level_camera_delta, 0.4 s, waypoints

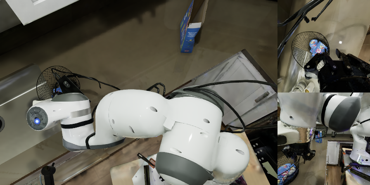R -276 971 318, 4 90 43, 70 28 -65, 45. Camera 1068, 0 94 35, 100 0 0

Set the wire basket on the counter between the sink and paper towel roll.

R490506505501498502499
